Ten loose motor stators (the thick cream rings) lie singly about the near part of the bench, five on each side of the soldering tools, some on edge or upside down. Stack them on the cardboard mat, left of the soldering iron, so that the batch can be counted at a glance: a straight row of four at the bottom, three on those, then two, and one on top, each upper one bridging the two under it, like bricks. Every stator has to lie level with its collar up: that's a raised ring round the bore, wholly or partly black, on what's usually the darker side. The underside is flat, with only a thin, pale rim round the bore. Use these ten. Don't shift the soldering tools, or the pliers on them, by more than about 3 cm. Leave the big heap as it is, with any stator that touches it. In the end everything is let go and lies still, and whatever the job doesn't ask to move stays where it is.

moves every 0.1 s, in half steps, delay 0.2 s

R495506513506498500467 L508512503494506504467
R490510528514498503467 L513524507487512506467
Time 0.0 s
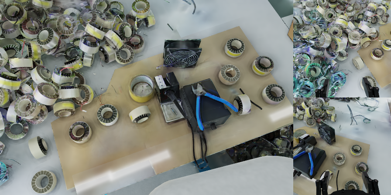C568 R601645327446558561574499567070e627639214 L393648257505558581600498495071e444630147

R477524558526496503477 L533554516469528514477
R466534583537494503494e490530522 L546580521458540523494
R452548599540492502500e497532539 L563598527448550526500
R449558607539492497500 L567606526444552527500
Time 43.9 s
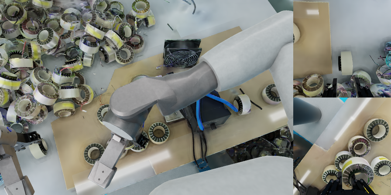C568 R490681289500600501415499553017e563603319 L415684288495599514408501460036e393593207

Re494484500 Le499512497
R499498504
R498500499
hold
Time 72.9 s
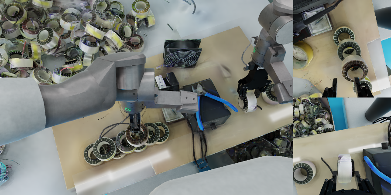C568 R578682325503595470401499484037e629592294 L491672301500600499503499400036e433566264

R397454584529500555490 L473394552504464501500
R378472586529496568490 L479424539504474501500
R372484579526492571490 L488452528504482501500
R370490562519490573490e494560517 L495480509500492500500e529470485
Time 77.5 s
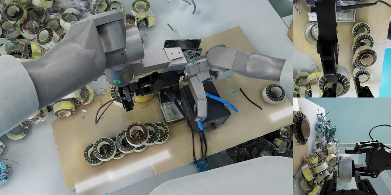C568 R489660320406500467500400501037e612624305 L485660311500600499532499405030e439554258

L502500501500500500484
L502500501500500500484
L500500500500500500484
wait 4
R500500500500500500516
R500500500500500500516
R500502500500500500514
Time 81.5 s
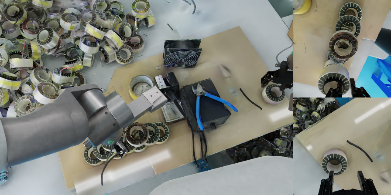C568 R603692336500600500402500519051e643603271 L479673284500600500563500422017e430554251

R503512499500500500486 L502512501
R503524499500500500486 L502526501
R504536495498502499490 L500538500500502500490
R502542494 L499542502e488536528
R502538494 L499536502e484538526
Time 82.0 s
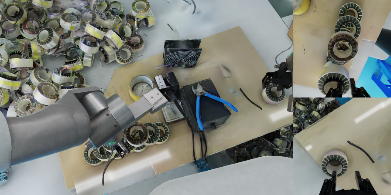C568 R603695336500600500402500519039e643603272 L480676284500600500562500422017e430555253

R502532494 L503530499
R501522496 L501520503
R501514498 L499516502
R500508500 L499508504e488518504
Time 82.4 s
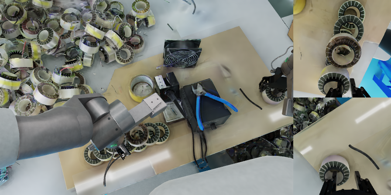C568 R603701336500600500402500520038e642604274 L480682284500600500562500422017e428561257

L499504502e487514502
hold
hold
hold
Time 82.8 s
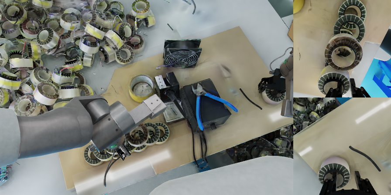C568 R603703336500600500402500520038e642604274 L480684284500600500562500422017e427563259

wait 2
R501500498500500500463 L499500502501500498521
R501500498500500500463 L499500502501500498521
R500500500500500500476 L501500498500500500518
R500500500500500500484
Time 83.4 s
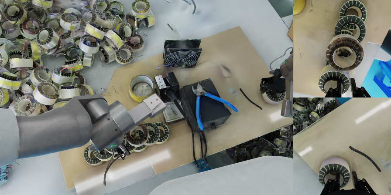C568 R603703336500600500402500520021e642604274 L479684284500600500562500422026e426564258

R501500498500500500484
R500500500500500500484
R500500500
R500486500 L500488500
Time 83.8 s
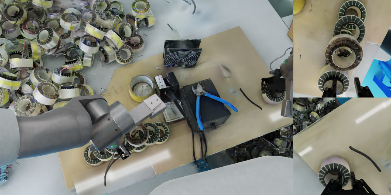C568 R603703336500600500402500520017e642604274 L480684284500600500562500422037e426563258

R500472500 L499476502
R482434504502500505490 L489458502501502498500
R464406504505502510490 L475446504502506494500
R426390505508504520490 L443456509504512489500
R397390501508506526490 L418470511508516484500
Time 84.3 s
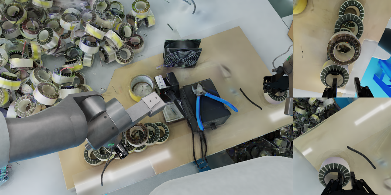C568 R601695334498600498402498521017e643604272 L478678284501600500560500420037e423562253

R374414495507508528490 L394482506506518479500
R369438491508508526490 L380484504507522475500
R363460480505506523490 L361480509509526474500e435550343
R362468476503506520490 L344478508509528474500e444574348
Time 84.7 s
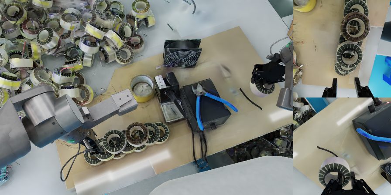C568 R580677333481598503406481527017e643603271 L463672287512599505548498412037e405570233

R364472470503506516490 L340480506509526474500e456590374
R365472468502506511490 L345482510509522476500e473582416
R365472462499504508490 L371482515508518477500
R366472458499504504490e440548591 L388484515507516481500
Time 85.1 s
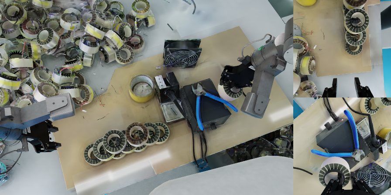C568 R554671328469595506411469533017e639605279 L436668289531595506527498404037e395581210

R368472455498504499490e417554602 L419492511505510487500
R361476444494504500490 L446496508503506492500e494528504
R366474441494504494490 L476500502e494530500
R369470445497504490490 L493502502
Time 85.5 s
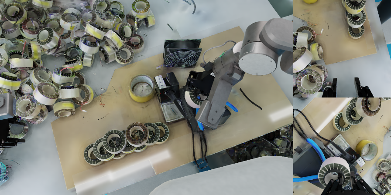C568 R528666320469595507414469540017e626610297 L417665291542590506515500401037e394587206

R373470444498504482490
R375470445497504478490
R380470444499504474490
R383470441499506472490 Le498514495
